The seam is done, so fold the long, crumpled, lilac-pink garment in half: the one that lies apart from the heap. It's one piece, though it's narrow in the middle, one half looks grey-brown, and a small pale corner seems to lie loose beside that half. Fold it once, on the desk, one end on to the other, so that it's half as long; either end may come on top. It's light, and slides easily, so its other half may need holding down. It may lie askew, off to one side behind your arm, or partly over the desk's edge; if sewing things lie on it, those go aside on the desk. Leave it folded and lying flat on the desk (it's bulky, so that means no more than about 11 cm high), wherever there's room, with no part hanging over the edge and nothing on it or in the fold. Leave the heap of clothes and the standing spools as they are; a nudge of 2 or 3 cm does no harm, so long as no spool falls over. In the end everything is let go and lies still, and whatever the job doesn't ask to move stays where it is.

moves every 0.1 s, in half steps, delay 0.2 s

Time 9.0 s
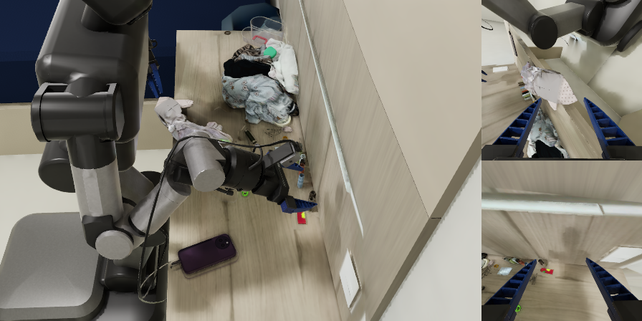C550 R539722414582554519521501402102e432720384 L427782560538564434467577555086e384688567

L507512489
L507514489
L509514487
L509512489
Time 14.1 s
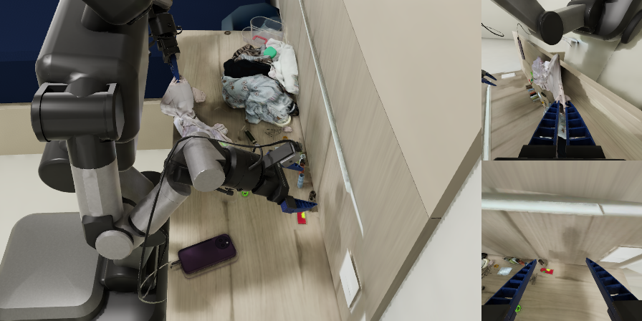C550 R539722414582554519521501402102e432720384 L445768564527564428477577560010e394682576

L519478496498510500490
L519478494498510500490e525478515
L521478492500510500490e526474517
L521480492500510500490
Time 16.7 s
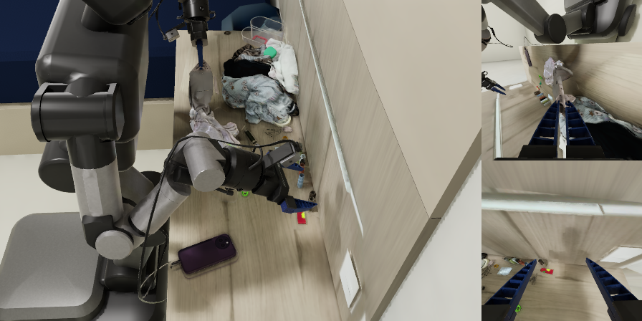C550 R539722414582554519521501402102e432720384 L465752561509567427491574567010e414668584

hold
hold
L505492492504504504490
L510486485509506509490
L514482481513508507490
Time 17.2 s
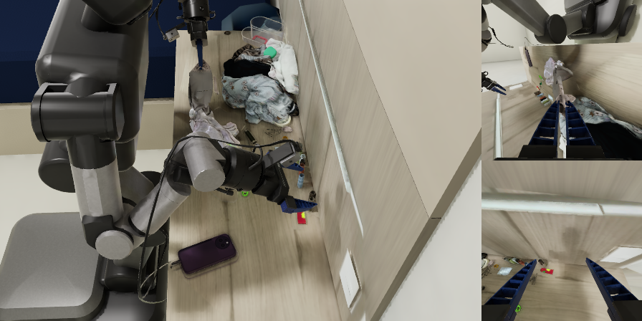C550 R539722414582554519521501402102e432720384 L465752561508567427491574567010e415668584

L508486485512506505490
L506488485509506507490
L508488483511506509490
L512484481513506509490e524464501
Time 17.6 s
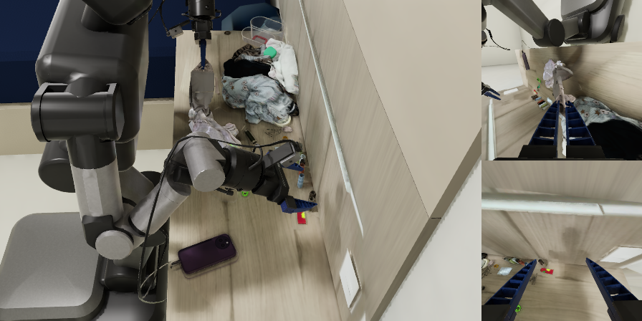C550 R539722414582554519521501402102e432720384 L468749557502573432490568572010e417661585

L512484481513508509490e524466501
L507490487509506507490
L510490485510504505490
L510490481513504507490
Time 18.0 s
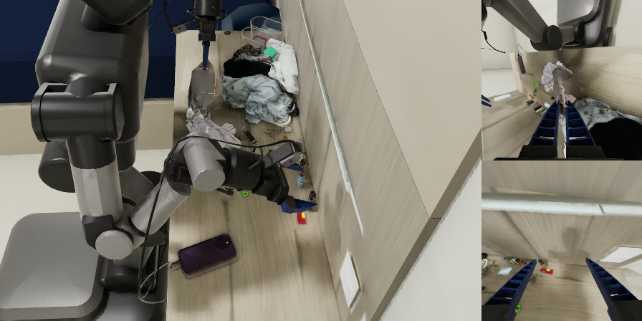C550 R539722414582554519521501402102e432720384 L469746554493578438488561578010e421655585

L512488477515506508490
L514488477515506508490
L510490483510506503490
L510492481510504501490
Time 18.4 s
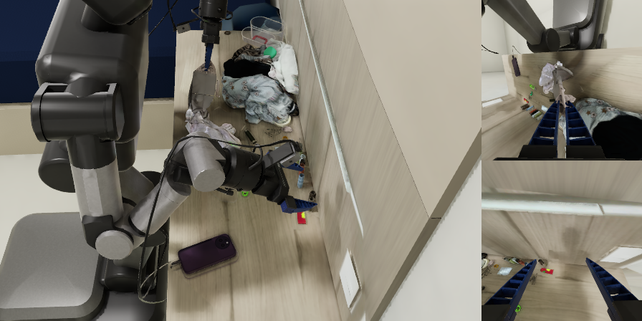C550 R539722414582554519521501402102e432720384 L471744550487583446486552584010e424653585

L508494479516500504490
L513490475518502504490
L510492477516504504490
L513494473516504504490
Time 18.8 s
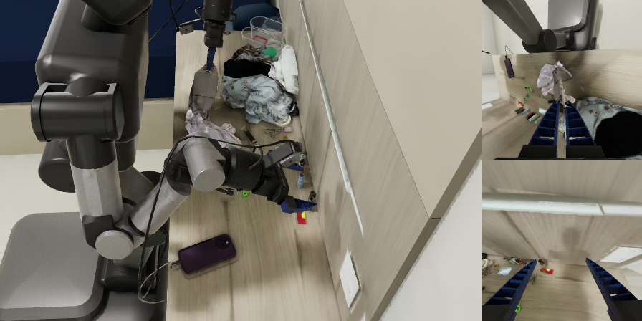C550 R539722414582554519521501402102e432720384 L473743546483587455485543589010e426653584

L511496473518502504490
L513494471518502502490
L511494475516502502490
L511496473516504502490
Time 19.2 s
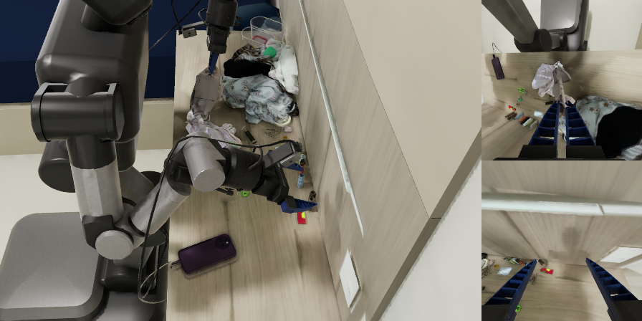C550 R539722414582554519521501402102e432720384 L475742542479592467484531594010e430656584

L511498473516502504490e541512490
L513498469516502504490e548508487
L513498475518502502490
L511500471516504500490
